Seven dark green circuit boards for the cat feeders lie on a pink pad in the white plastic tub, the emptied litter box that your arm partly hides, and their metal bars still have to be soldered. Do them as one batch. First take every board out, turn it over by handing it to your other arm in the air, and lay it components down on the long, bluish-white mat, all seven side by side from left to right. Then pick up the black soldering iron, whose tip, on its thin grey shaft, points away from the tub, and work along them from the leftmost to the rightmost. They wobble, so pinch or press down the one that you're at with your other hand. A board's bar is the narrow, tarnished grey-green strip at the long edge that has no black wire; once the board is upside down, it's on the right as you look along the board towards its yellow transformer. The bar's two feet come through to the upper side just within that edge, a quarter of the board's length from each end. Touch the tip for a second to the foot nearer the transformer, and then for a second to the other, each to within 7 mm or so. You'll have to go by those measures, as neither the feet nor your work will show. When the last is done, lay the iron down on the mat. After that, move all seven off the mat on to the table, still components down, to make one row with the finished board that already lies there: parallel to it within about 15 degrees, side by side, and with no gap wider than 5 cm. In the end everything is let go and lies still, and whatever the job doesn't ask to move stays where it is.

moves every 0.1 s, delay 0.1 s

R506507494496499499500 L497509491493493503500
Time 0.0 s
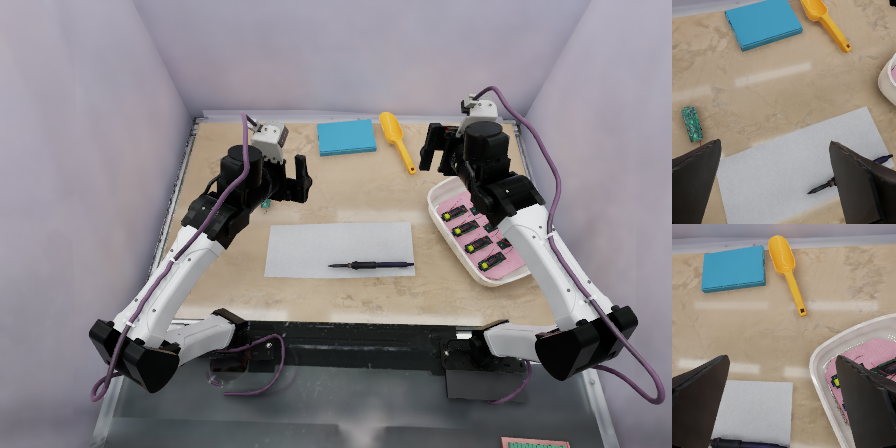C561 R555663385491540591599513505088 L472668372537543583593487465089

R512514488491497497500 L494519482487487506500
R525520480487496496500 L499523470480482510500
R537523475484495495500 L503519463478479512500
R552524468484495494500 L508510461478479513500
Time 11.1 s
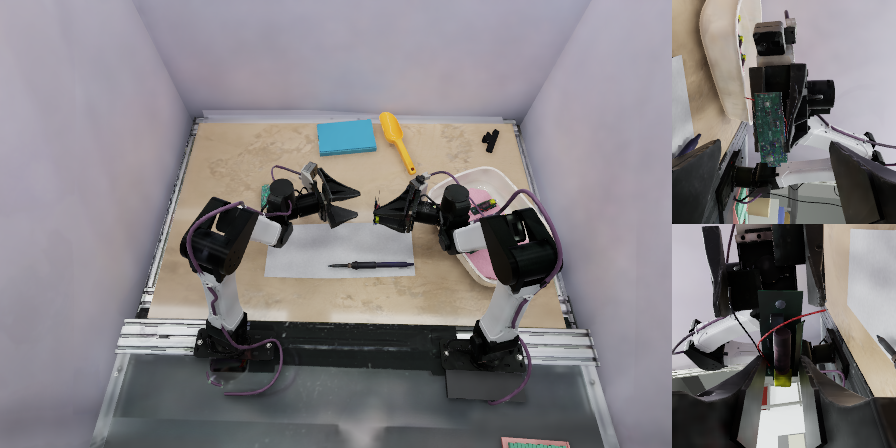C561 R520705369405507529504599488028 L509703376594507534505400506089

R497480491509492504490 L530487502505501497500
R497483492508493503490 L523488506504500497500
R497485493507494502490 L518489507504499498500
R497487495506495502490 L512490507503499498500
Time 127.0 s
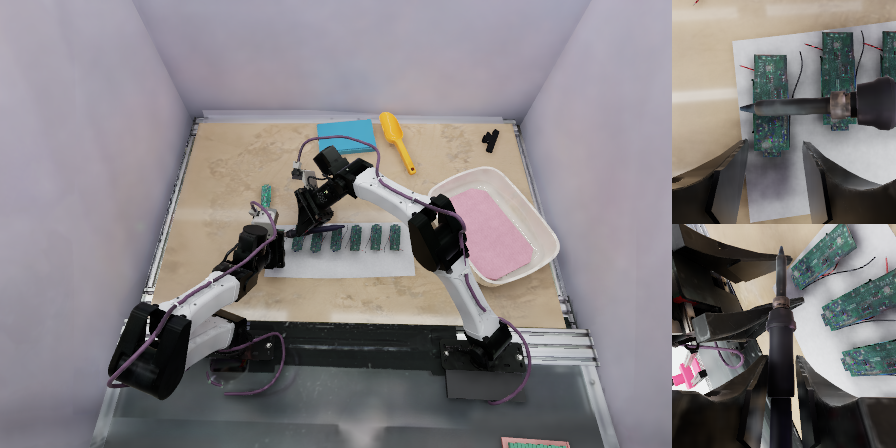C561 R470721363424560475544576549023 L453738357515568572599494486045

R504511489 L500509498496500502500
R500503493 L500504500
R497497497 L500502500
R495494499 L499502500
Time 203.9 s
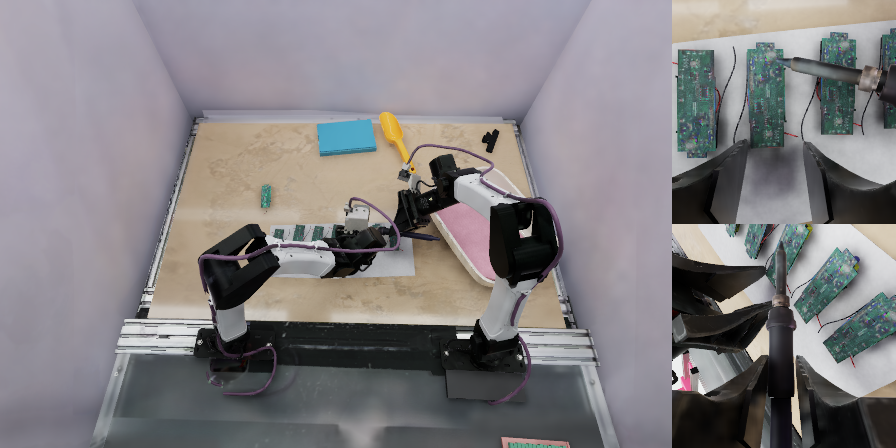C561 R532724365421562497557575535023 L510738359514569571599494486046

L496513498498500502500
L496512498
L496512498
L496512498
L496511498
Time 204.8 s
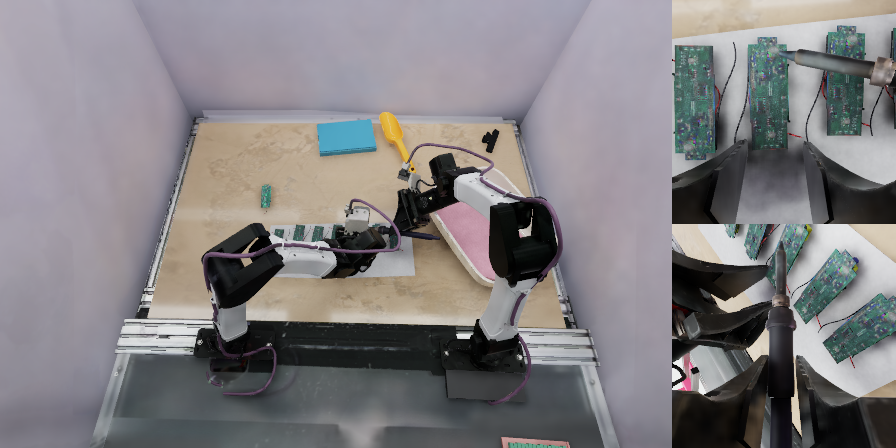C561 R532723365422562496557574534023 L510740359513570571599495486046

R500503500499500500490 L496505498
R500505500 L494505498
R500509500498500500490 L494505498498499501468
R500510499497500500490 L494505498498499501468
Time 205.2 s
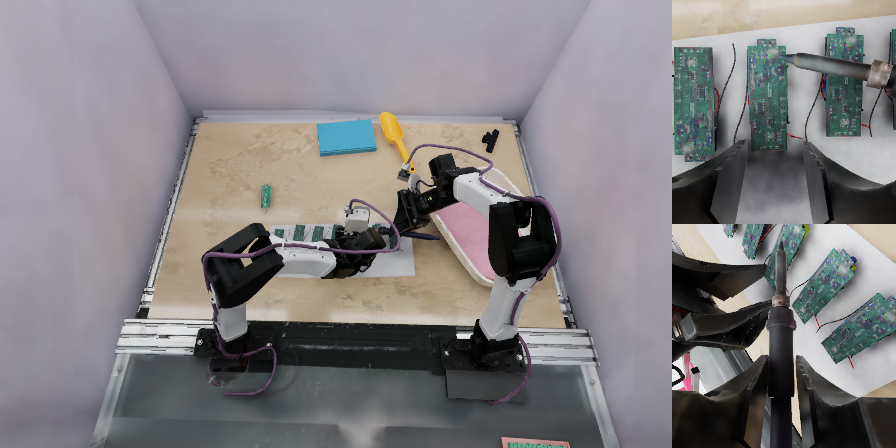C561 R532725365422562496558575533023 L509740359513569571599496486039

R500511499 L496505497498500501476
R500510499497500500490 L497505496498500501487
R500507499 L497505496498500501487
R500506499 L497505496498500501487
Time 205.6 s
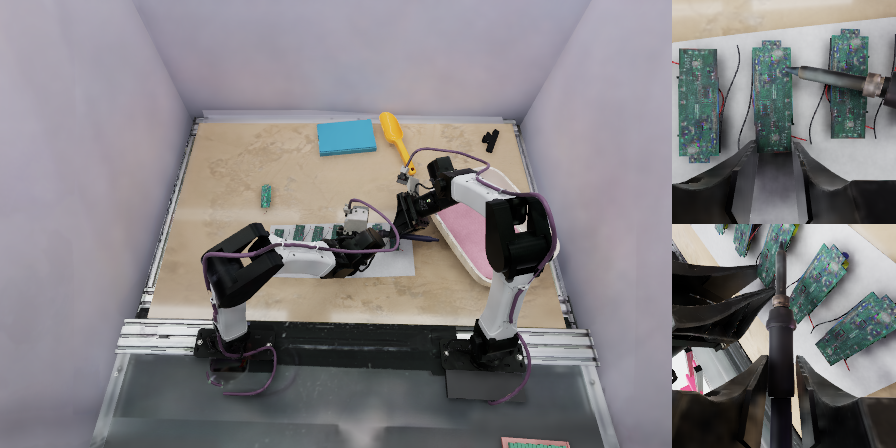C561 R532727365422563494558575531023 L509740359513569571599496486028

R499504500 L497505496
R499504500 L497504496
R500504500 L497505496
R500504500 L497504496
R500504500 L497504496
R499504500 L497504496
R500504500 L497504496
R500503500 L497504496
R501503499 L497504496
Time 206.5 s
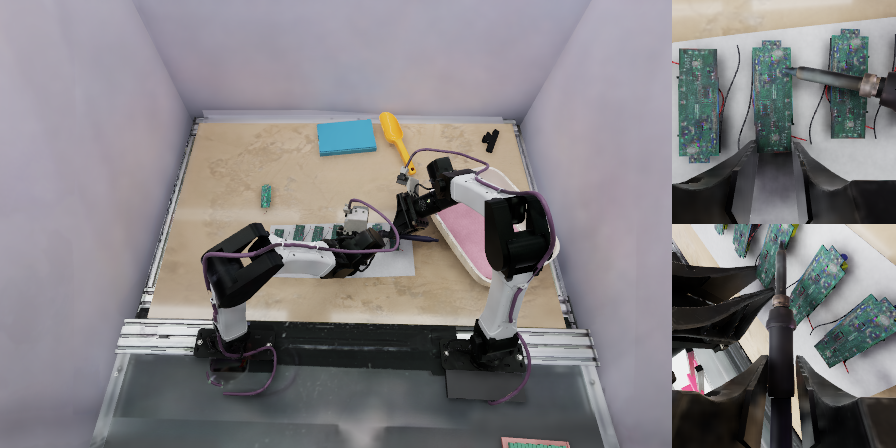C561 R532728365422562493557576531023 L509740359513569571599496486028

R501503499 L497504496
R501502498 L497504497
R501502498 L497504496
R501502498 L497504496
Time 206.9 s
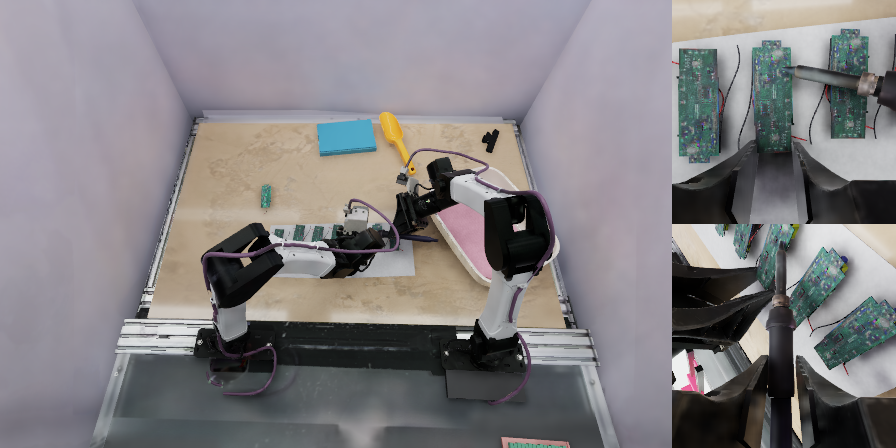C561 R532728365421561494557576531023 L509740359513569571599496486028

R502502499 L497504496
R502502499 L497504497
R502501499 L497504497
R501501499 L497504496
R501501499 L497504496
R501501499 L497504496
L497505496
L497504497
L497504496
L497504496
L497504496
L497505496
L497504496
L497504496
L497504496
L497504496
R501491501502500500490 L497504496
R501482503506500500490 L497504496
R500475504509500501490 L497504496
R499468505511500501490 L497504496
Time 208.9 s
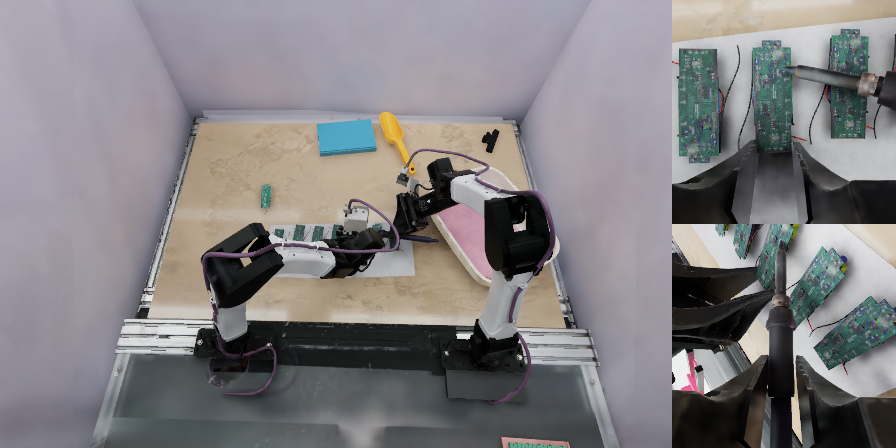C561 R532728365422563495558575532023 L509740359513569571599496486028

R498471500509496503490 L497504496
R496473495506492505490 L497504496
R495479494502485506490 L497504496
R495480496501480506490 L497504496
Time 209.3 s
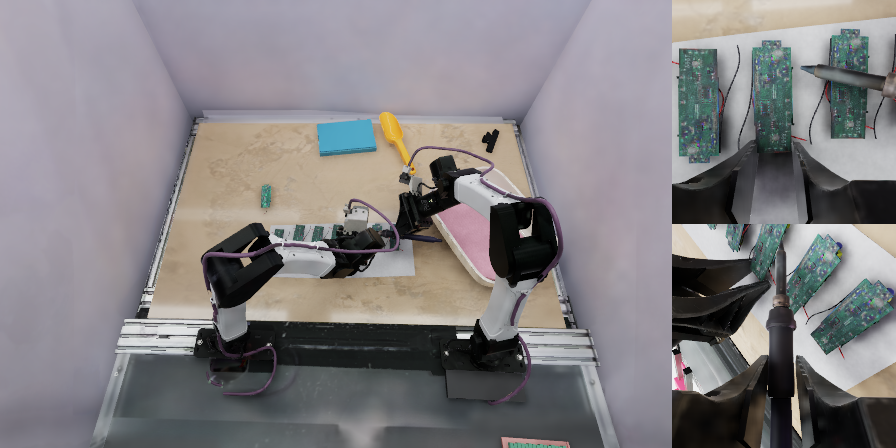C561 R535726363426567494561571535023 L509740359513569571599496486028

R493486501501477507490 L497504496
R492496496498477507490 L497504496
R492499493497480507490 L497504497
R492497495498483507490 L497504496
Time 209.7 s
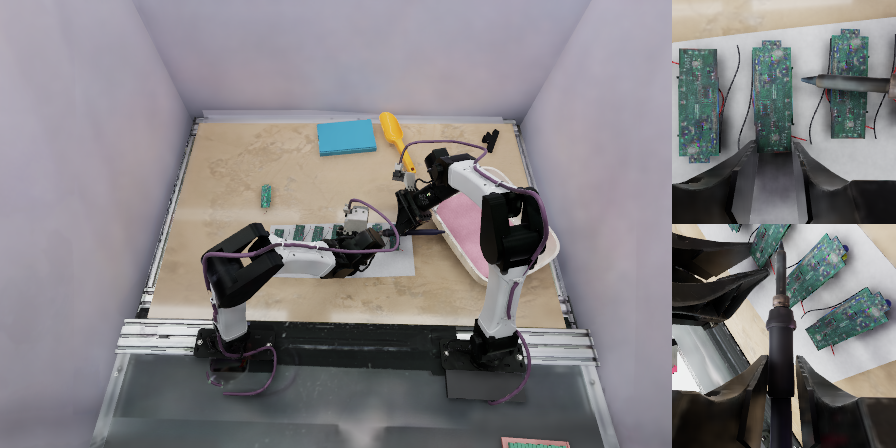C561 R535727364429568479554571545023 L509740359513569571599496486028

R491491499500489508490 L497504496
R490486501501493508490 L497504496
R490485501501496508490 L497504496
R489486502501497508490 L497504496
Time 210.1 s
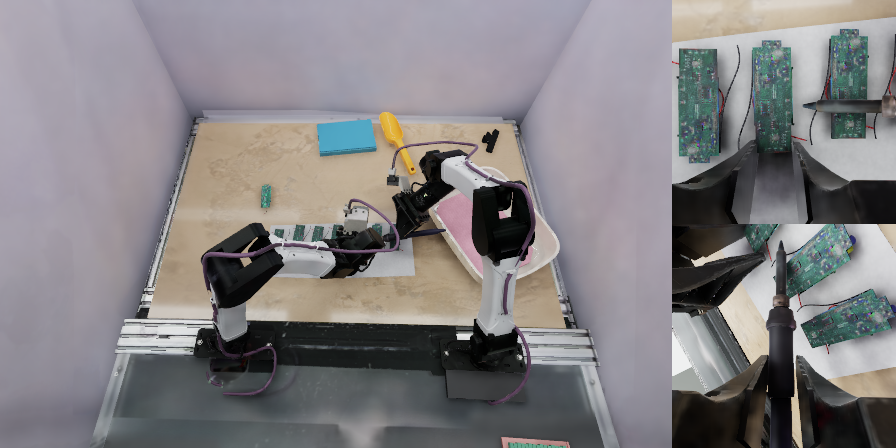C561 R536728363432568472551571548023 L509740359513569571599496486028

R488487503501498509490 L497504496
R488487504501499509490 L497504496
R488488503501499508490 L497504496
R489489502500500508490 L497504496
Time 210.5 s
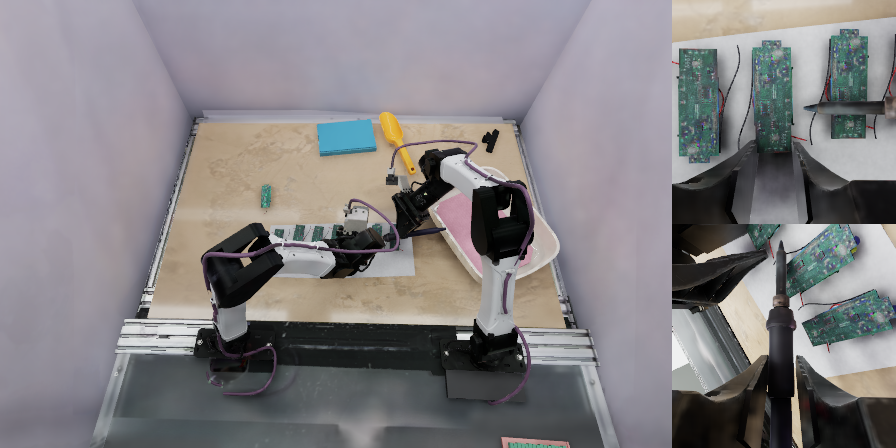C561 R535727364432567472549571550023 L509740359513569571599496486028

R491491501500501507490 L497504496
R493493500499501506490 L497504496
R496496500499501504490 L497504497
R498498500 L497504496
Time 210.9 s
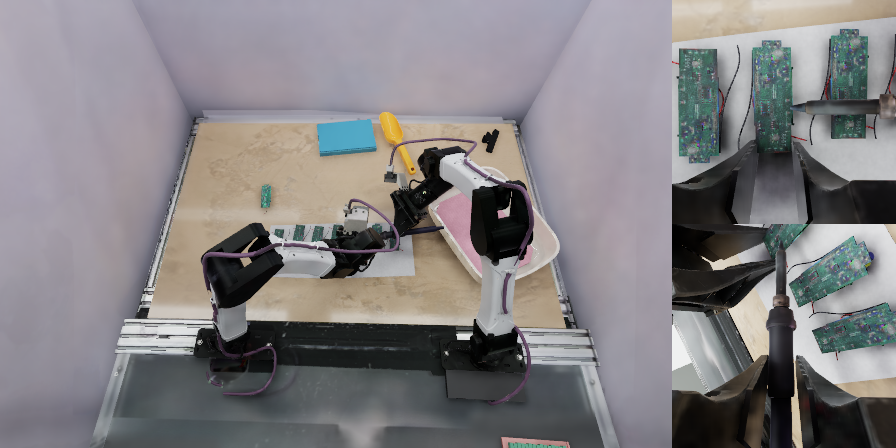C561 R533725364428564471545574550023 L509740359513569571599496486028

L497504496
L497504496
L497504496
L497504496
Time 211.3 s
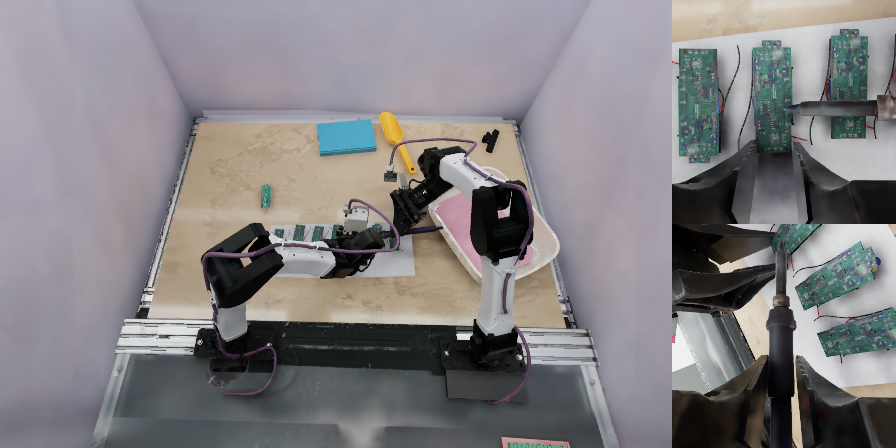C561 R532725364427562471544575550023 L509740359513569571599496486028

L497504496
L497504496
L497504496
L497504496
R501505496499500499490 L497504496
R500509493498500499490 L497504496
R500512491497500498490 L497504496
R500513490497500498490 L497504496
R499510494 L497504496
R499509496 L497504496
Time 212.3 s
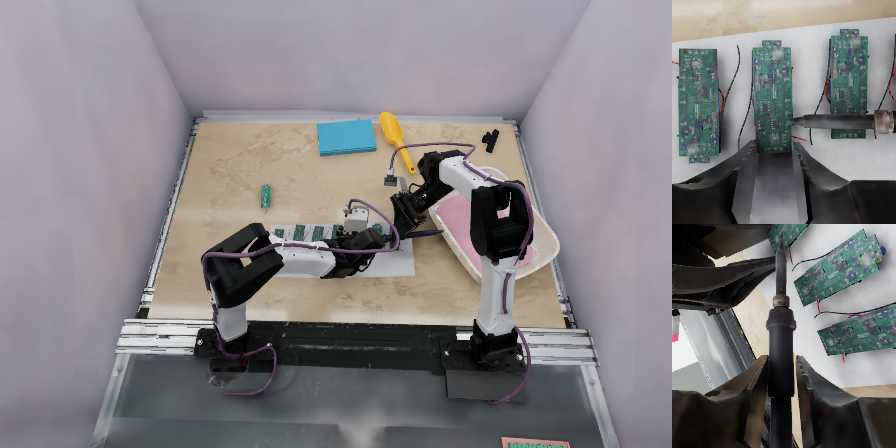C561 R533727362428562469545576548023 L509740359513569571599496486028

R499507498 L497504496
R499506498 L497504496
R499505498 L497505496
R499505497 L497504496
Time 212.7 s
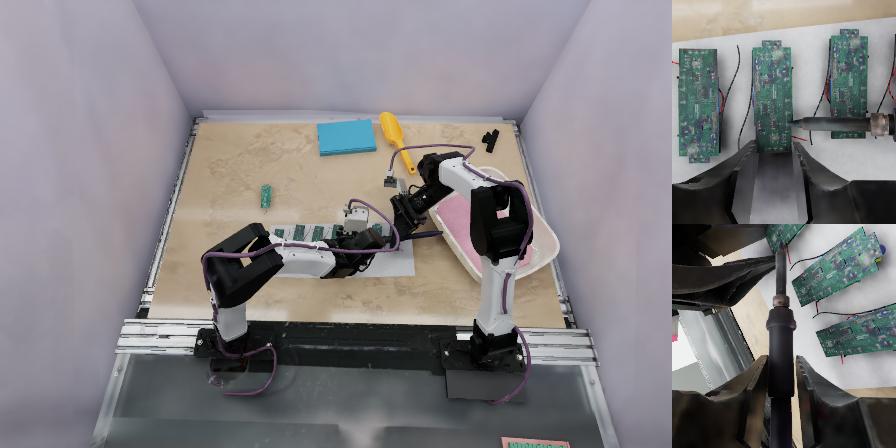C561 R533728362427562470544576548023 L509740359513569571599496486028

R499504498 L497504496
R499503499 L497504496
R500503499 L497504496
R500503499 L497504496
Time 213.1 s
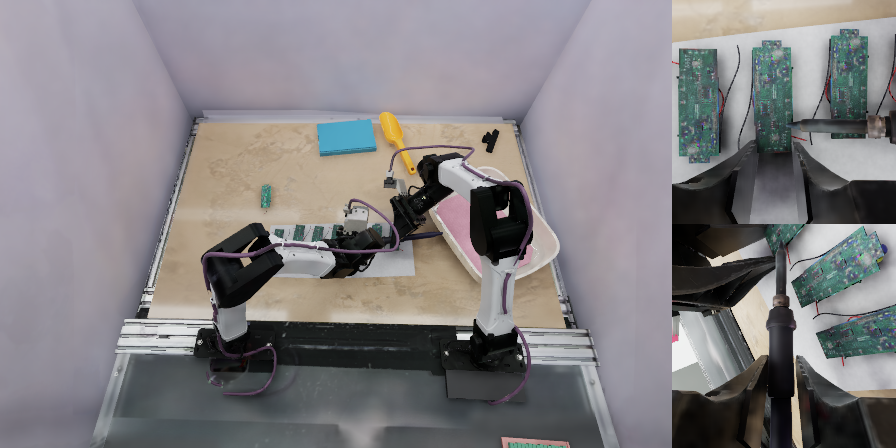C561 R533728361427562470545576547023 L509740359513569571599496486028

R500503499 L497504496
R501502500 L497504496
R501502500 L497504496
R501502500 L497504496
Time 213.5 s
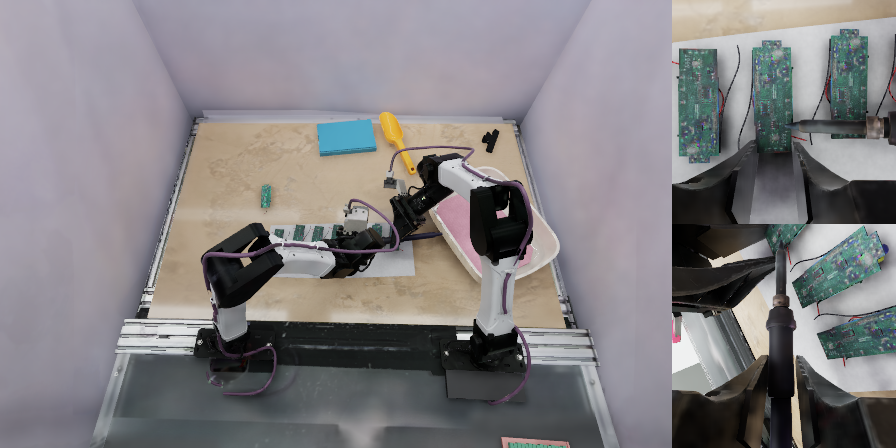C561 R532728361427561470545576547023 L509740359513569571599496486028

R501502500 L497504496
R501502500 L497504497
R501502500 L497504497
R501502500 L497504496
R501502500 L497504496
R502502500 L497504496
R502502500 L497504497
R502502500 L497504496
R502502500 L497504496
R502501500 L497504496
R501492502503500500490 L497504496
R500483503507500500490 L497504497
R500476504509500501490 L497504496
R500469505512500501490 L497504496
R505468506509502502490 L497504496
R508466508506504503490 L497504496
R510468508503506503490 L497504496498500501519
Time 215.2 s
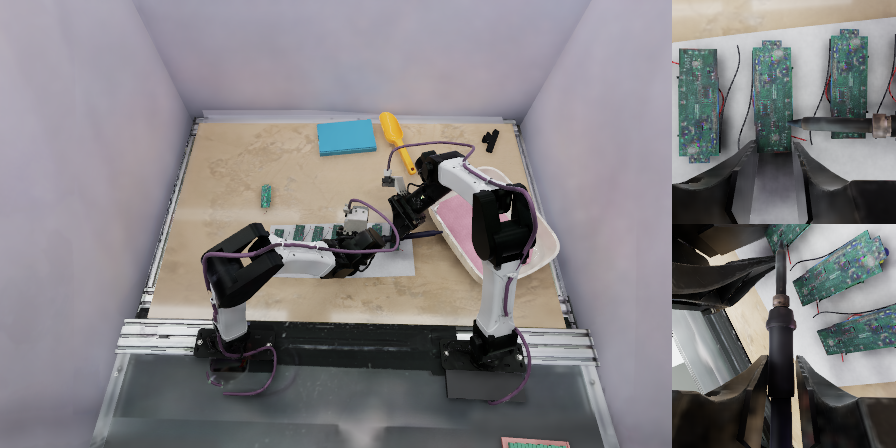C561 R533725362430567473546570554023 L509740359513569571599496486028

R511469507501507502490 L497504497498500501519
R514467509501509502490 L497504497498500501517
R514466510501509501490 L494506496498499503500
R514466510502510501490 L495500497499499501500
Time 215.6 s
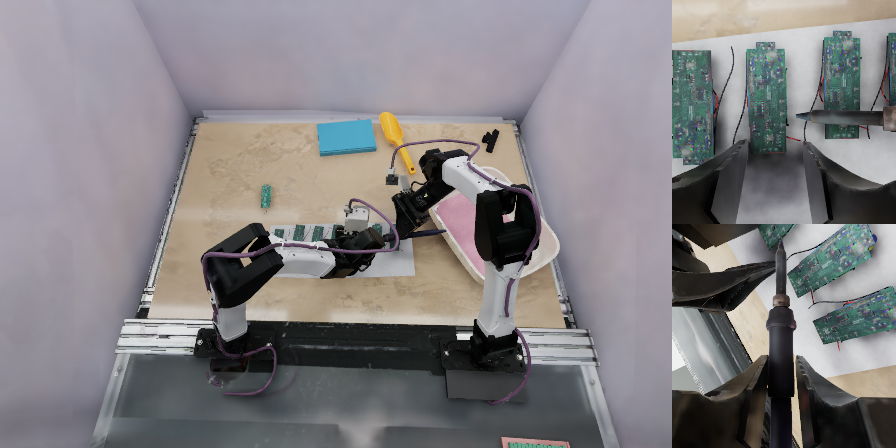C561 R536725362432569475551569551023 L510740360515569571599494486045

R513467510502510501490 L496493498499499500500
R513469509501510501490 L498483499501499497500
R513470509501510502490 L500473500502499494500
R513471509501510501490 L505467497503499494500
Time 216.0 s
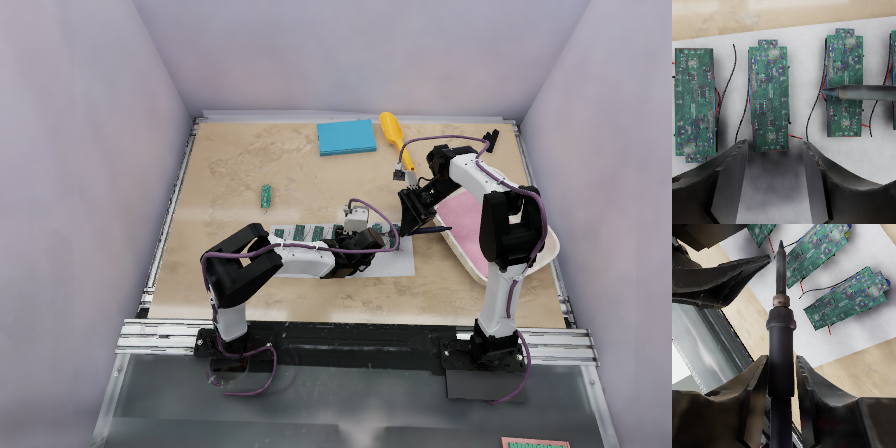C561 R539723364433571478556568548023 L509740359514570570599495486046

R513471509501510501490 L513461497504499493500
R513470509502510501490 L526464499504500493500
R513470509502509501490 L538467503504500493500
R511475509502509502490 L549468506505500493500
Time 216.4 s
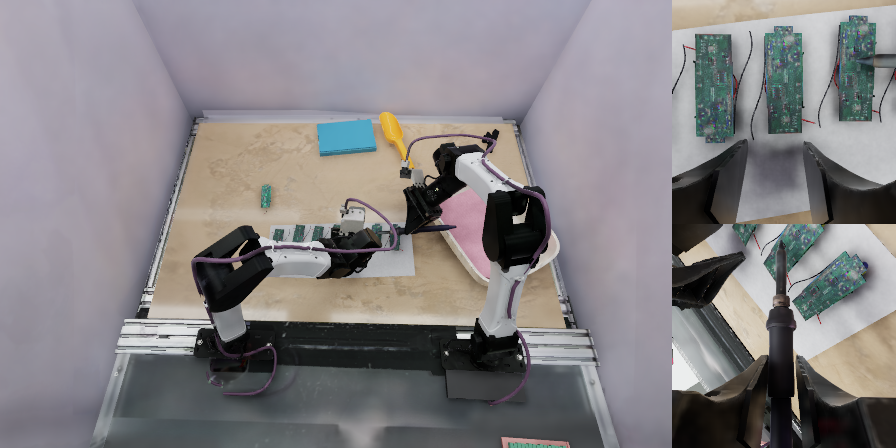C561 R543723366435573481562566543023 L507737356513572569599496486046

R509479508502508502490 L552474507505500494500
R506483506502508503490 L543487509505500496500
R503485504503507503490 L536495512505499496500
R502484504503506504490 L526494514506498496500
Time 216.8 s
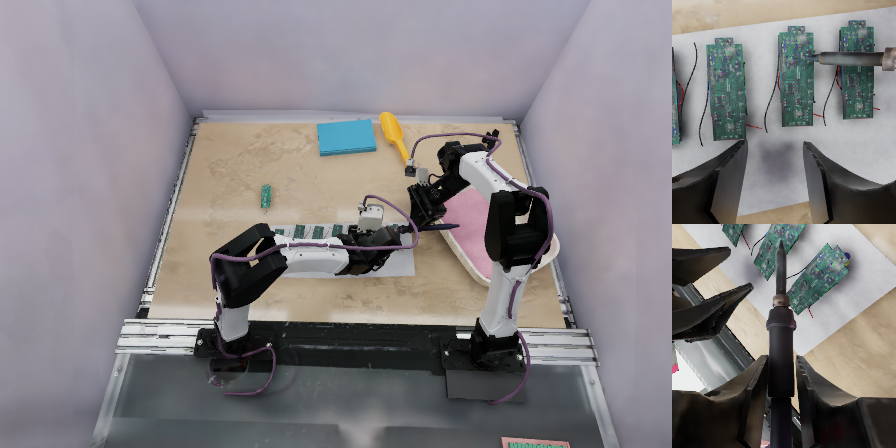C561 R545723367436575484566565539023 L518736357515572567599495484046

R501482504504505504490 L523491515506498494500
R501479506504504505490 L521482514507498493500
R501479506504503505490 L521479513507498492500
R501479505504503505490 L521479513507499492500
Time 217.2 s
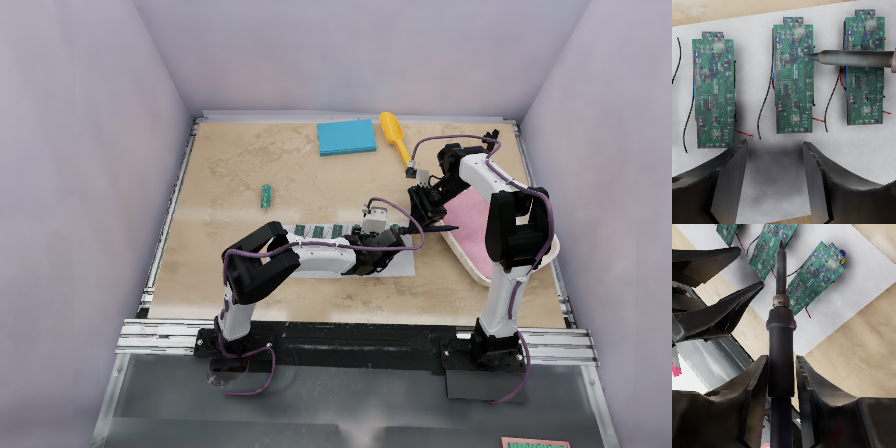C561 R545724366436576484567564537023 L519740357512574567599498484046

R501479505504503505490 L520479513507499492500
R501480505504503505490 L520479513507499492500
R499483504503502505490 L520479513507499492500
R497489502501501504490 L518480512507499492500
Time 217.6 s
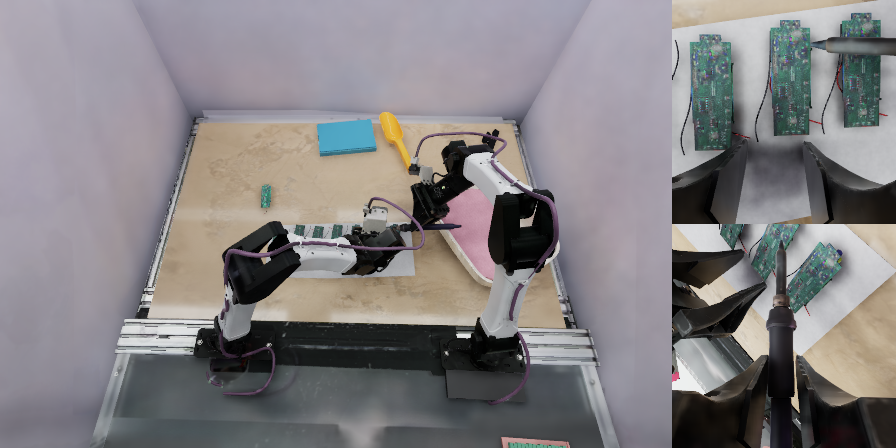C561 R546720368435575489567563538023 L521739358514572568599496484046

R495495500499500503490 L514483509506499494500
R496498499 L507489505504499497500
R497500498 L503493502
R498501498 L501496499
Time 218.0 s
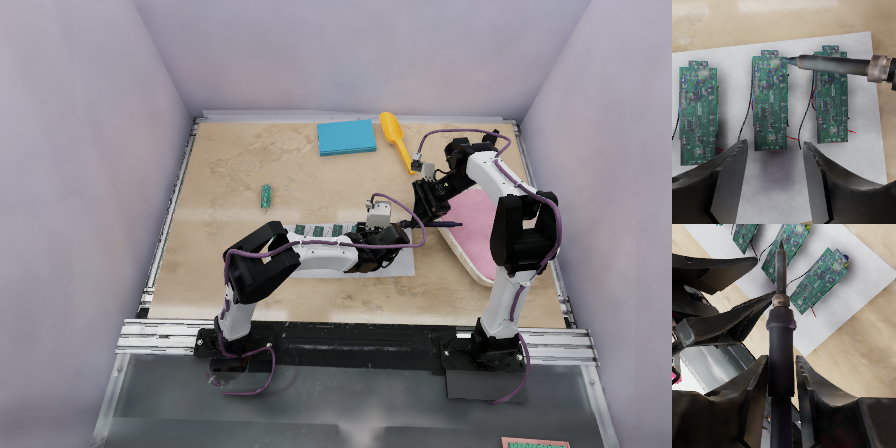C561 R546718368433574490566565538023 L524736361517568571599491485046

R499502499 L500499498
R500503499 L500499497
R501503500 L500500497
R501503500 L499500498
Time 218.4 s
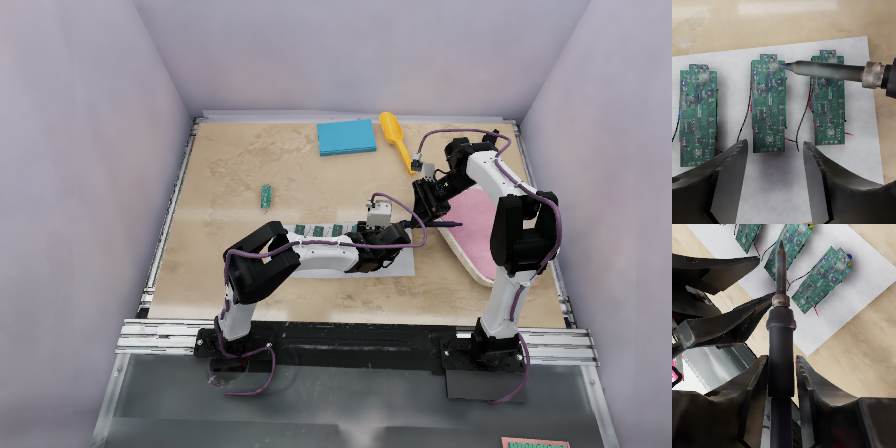C561 R545718368433573489565566538023 L525735361517568572599491485046

R501503500 L499500499
R500503500 L498500499
R500502500
R500502500
R501502500
R501502500
R501502500
R500502500
R500502500
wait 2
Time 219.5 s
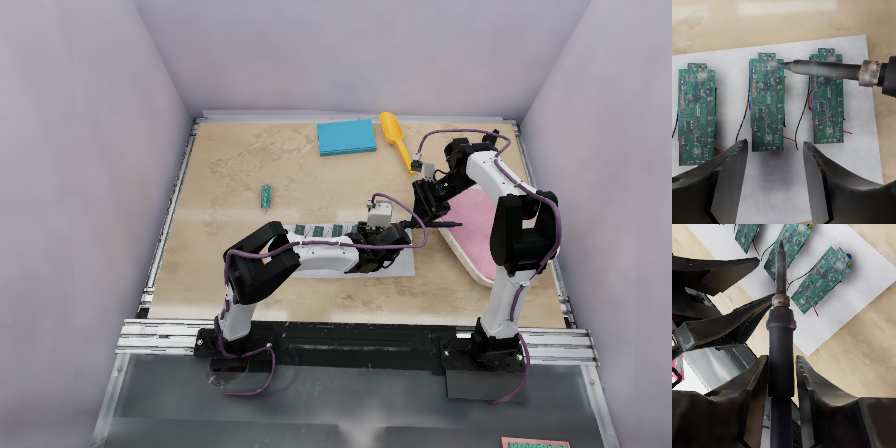C561 R545718368433573489565566537023 L525735361517568572599491485046

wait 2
L499502499
L499502499
L498507498499500502500
L497512497498501503500
R501502501 L496516496498501504500
R501504501499500500490 L496520495497501505500
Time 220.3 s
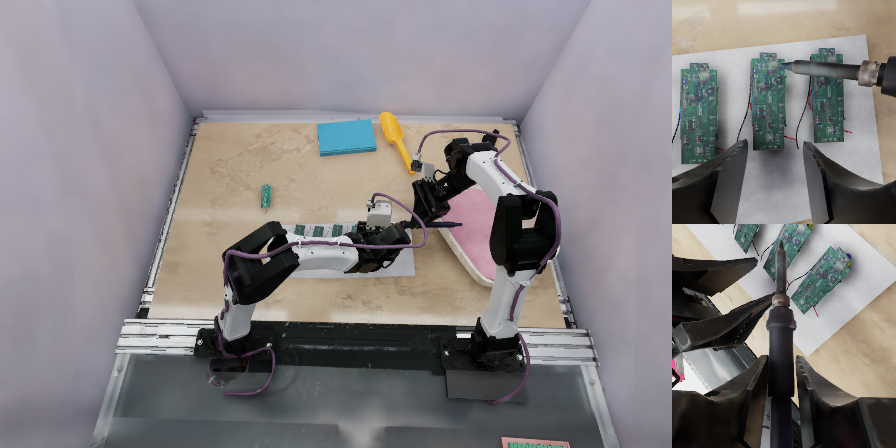C561 R545719368433573489565566537023 L525735360517568572599492485046

R502505501 L496522495497501505500
R501506501 L496522495497501505500
R501504500 L496522496497501505500
L497521496497501505500
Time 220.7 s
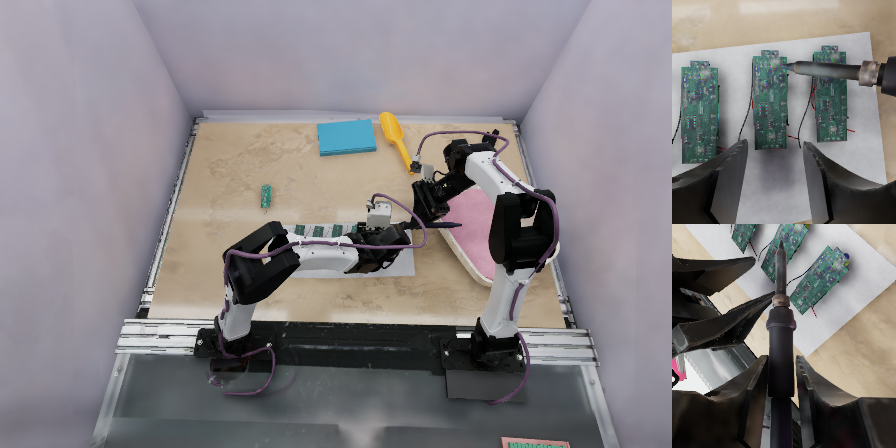C561 R545720368433573488566566536023 L524736360516568571599492485046

L497519496497501504500
L497518496498501504500
L497517496498501504500
L497517496498500504500
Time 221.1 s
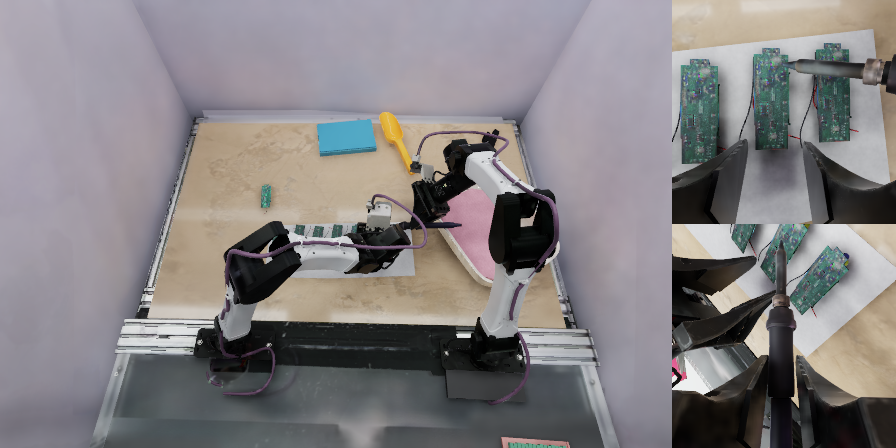C561 R545720368433573488566566536023 L524736360515569571599493485046

L498515496498500503500
L499510497
L500504498
L500503499
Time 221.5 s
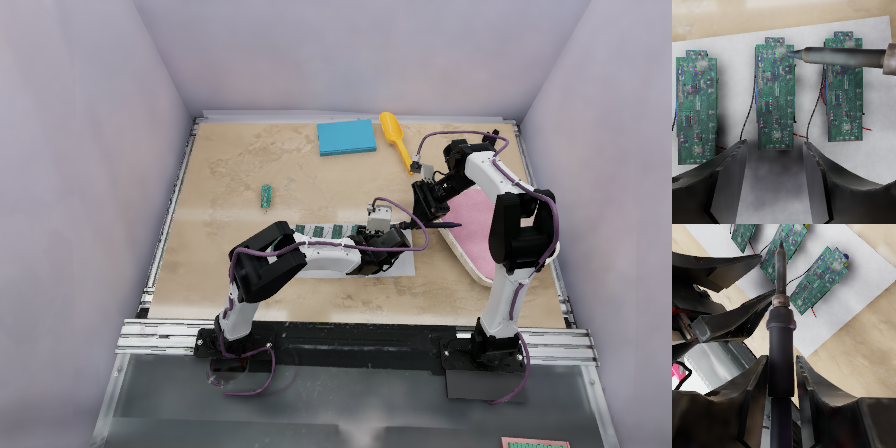C561 R545720368433573488566566536023 L523740360513570570599496485046

L500503499
L500503499
L500502499
L500502499
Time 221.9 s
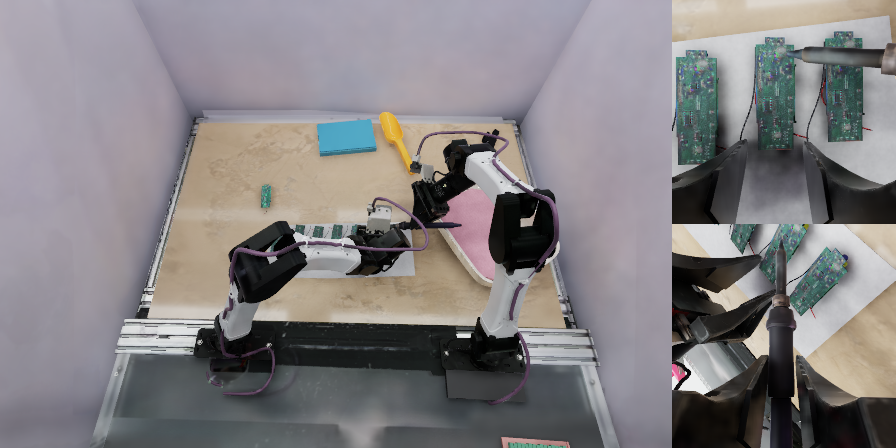C561 R545720368433573488566566536023 L523740360513570570599496485046

L500502499
L500502499
L500502499
L500502499
L500502499
L500502499
L500502499
L500502499
R500502501499500500490 L500502499499500500468
R500504502498500501490 L500502499499501500468
R501508502497500501490 L501502499499501500476
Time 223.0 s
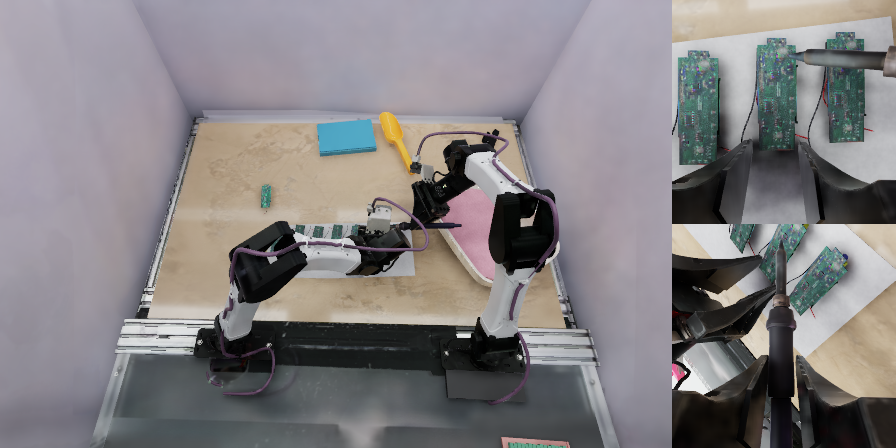C561 R546721368433573488565566537023 L523740360513570571599497486029

R501511502496500501490 L501501499499501500487
R500510501495500501490 L501501499499501500487
R498508501496500501490 L501501499499501500487
R498505501497500501490 L501501499
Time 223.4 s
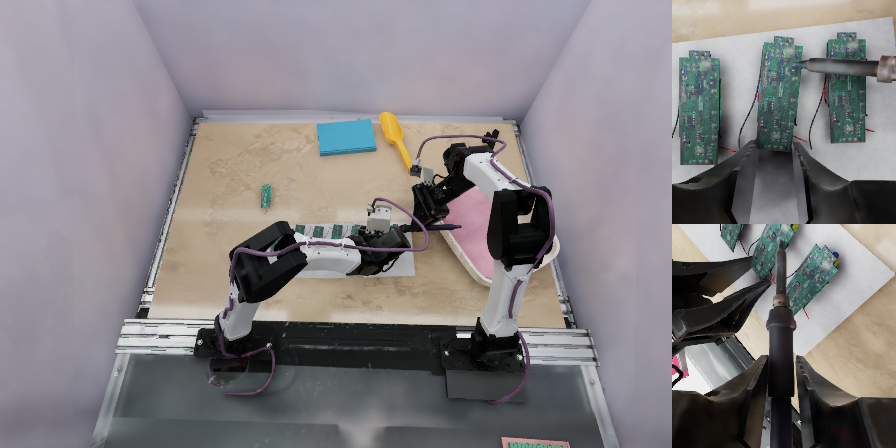C561 R546724368433572485565568534023 L523740360513570571599497486029

R498504501
R498503501
R497503501
R497503501
R498503501
R498503501
R498503501
R498502501
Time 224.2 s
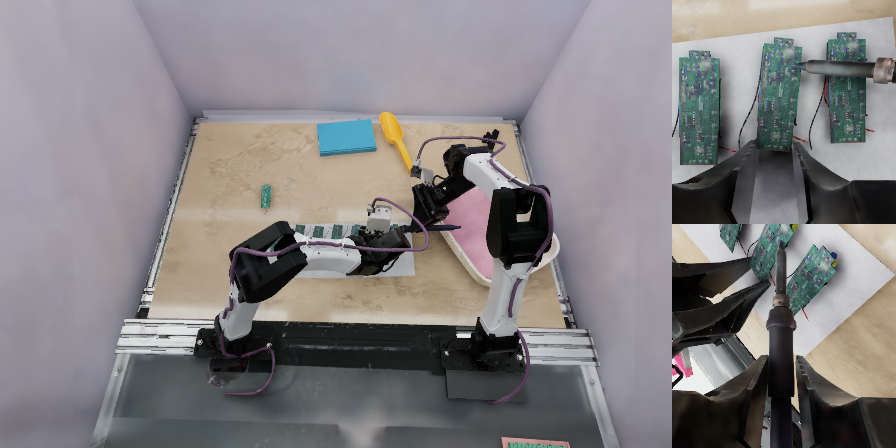C561 R546725368432571484565569532023 L523740360513570571599497486029

L501501499
L501501499
hold
hold
L501501499
hold
hold
hold
L501501499
L501501499
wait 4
R501491500503500499490
R501483501506500499490
R501476502508500499490
R500469503511500500490 L501501499
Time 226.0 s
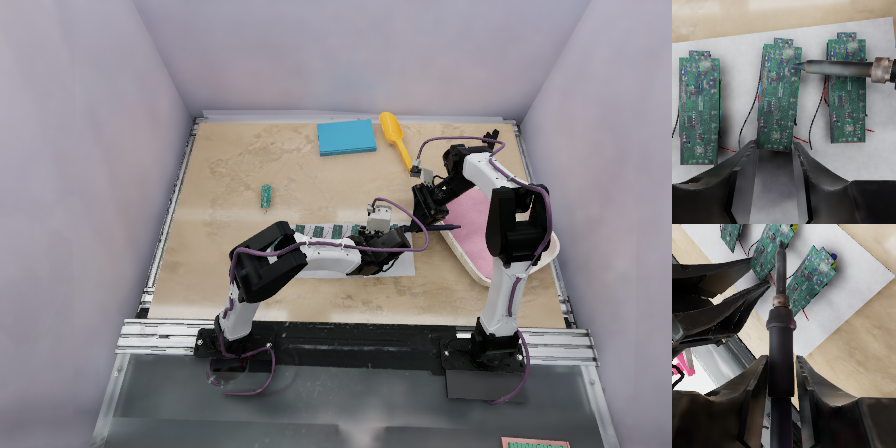C561 R546725368432572484565569532023 L523740360513570571599497486029

R499470497510499500490
R499472491507499501490
R498478485504497501490 L501501499
R498484479500495501490
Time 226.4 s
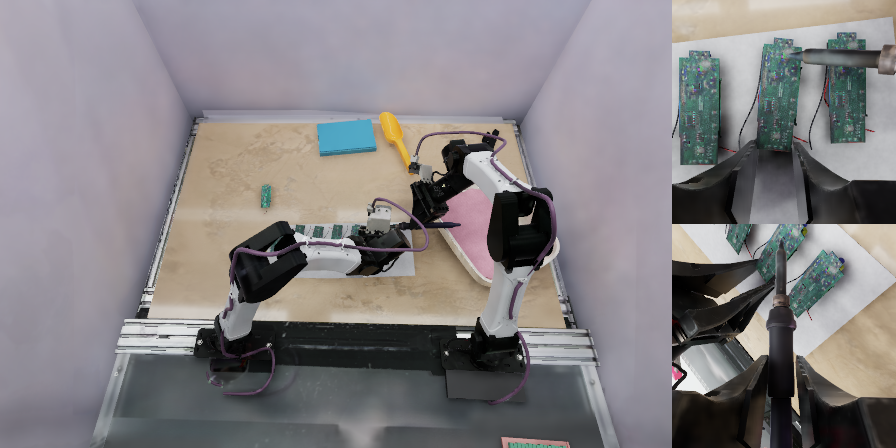C561 R545721368434574487565565538023 L523740360512569571599497486029

R498492477498495501490
R499497477497494501490 L501501499
R501499481497495501490 L501501499
R503498487498496501490
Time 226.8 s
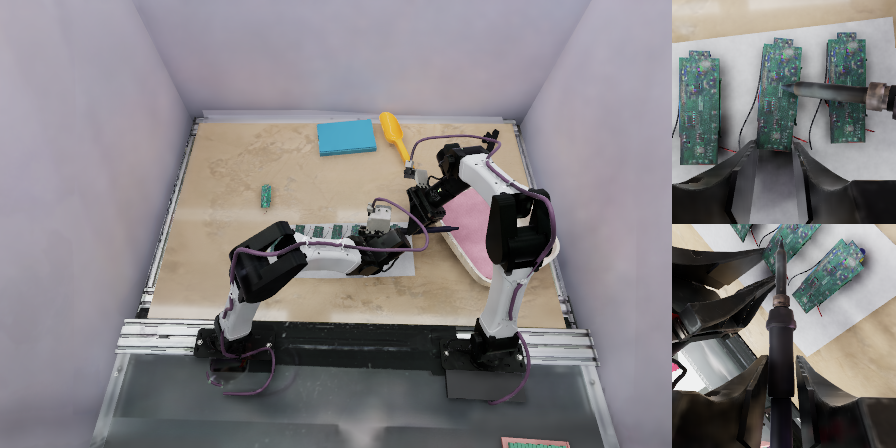C561 R543722364435574482564566540023 L523740360512569571599497486029

R504496491499497502490 L501501499
R504495491
R504495491 L501501499
R503495491 L501501499
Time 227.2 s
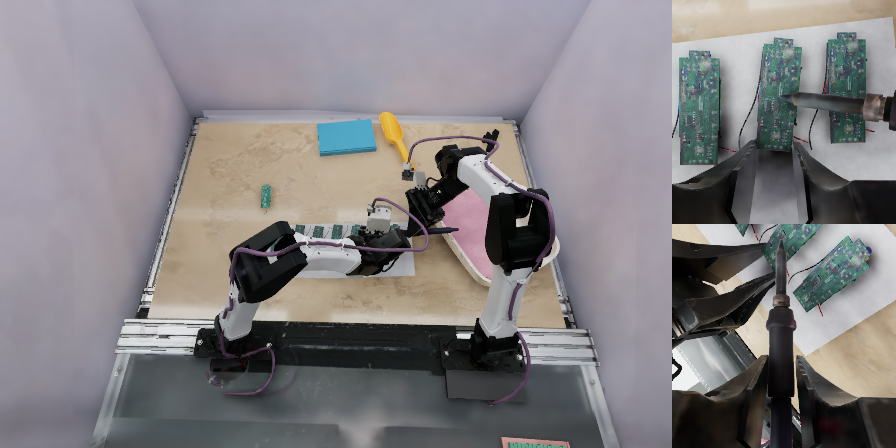C561 R543723363435574481562565543023 L523740360513569571599497486029

R503495491497500501490 L501501499
R503495491497500501490
R503495492497501501490
R502495494 L501501499
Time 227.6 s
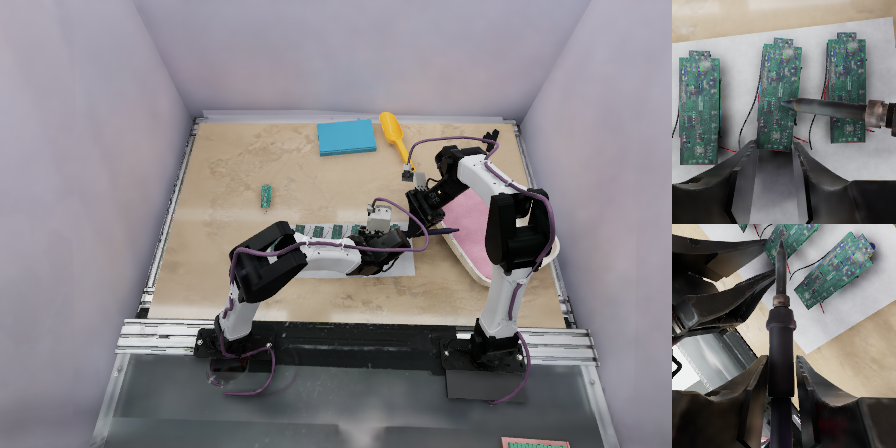C561 R544723362436574480562566542023 L523740360513569571599497486029

R501495497
R500494500 L501501499
R499495501
R499495502 L501501499
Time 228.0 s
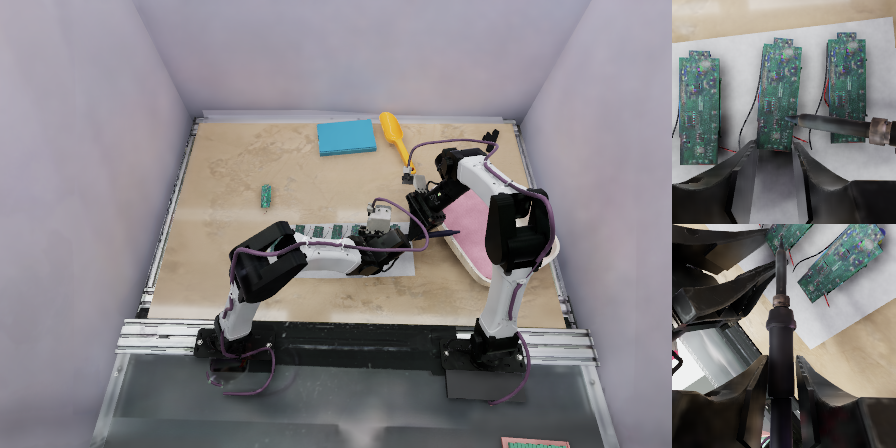C561 R544723360436573477562567541023 L523740360513569571599497486029

R499495502 L501501499
R499495502 L501501499
R499496502
R499497502 L501501499
hold
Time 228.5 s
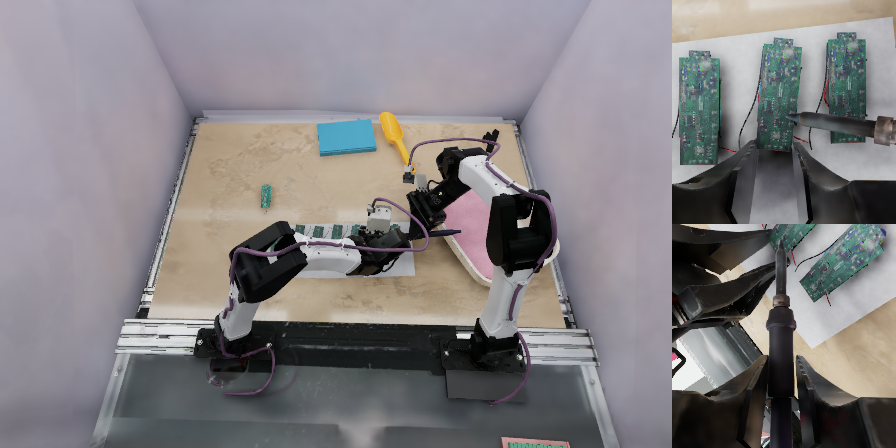C561 R544722361435573479562567541023 L523740360513569571599497486029

hold
hold
R500505499499500500490
R500509497498500500490 L501501499
R501511496
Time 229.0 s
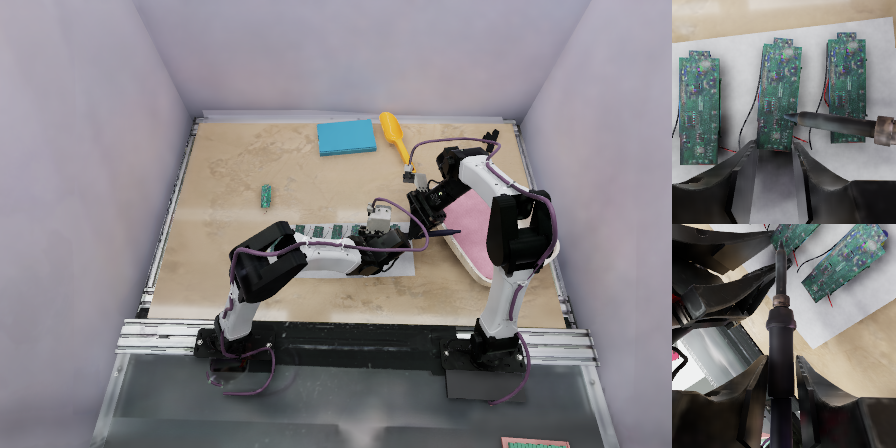C561 R544721360435573478561567541023 L523740360513569571599497486029

R501513496497500500490 L501501499
R501512498
R500511500498499500490
R500510501
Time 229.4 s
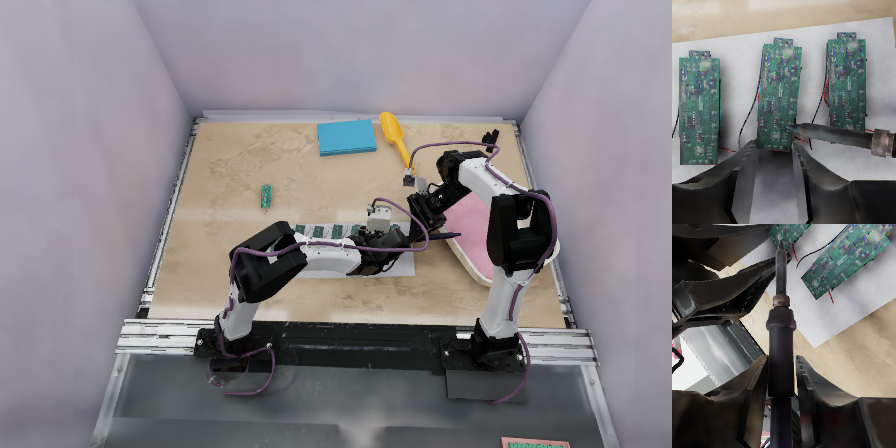C561 R544723359435572477562568539023 L523740360513569571599497486029

R500509501
R500509501 L501501499
R500509501 L501501499
R500509501
R500508501
R500506501
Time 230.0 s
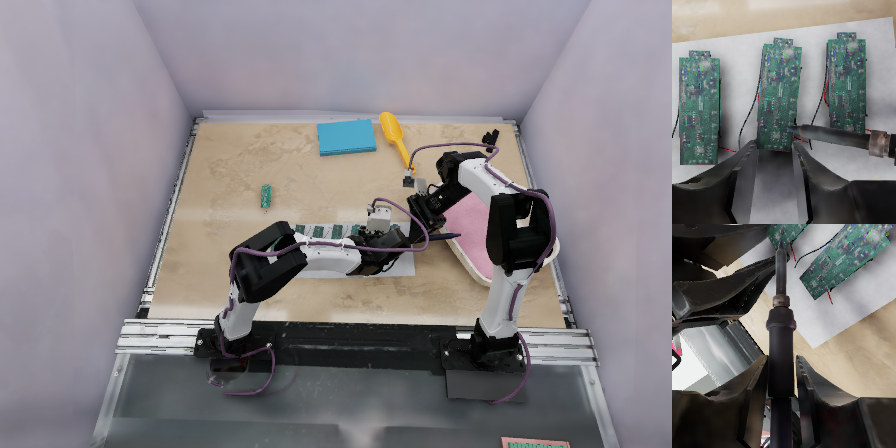C561 R544725359435572476561569539023 L523740360513569571599497486029

R499503502 L501501499
R500502502
R500502502
R500502502
R500502502
R500501502
R501501502
R501501502
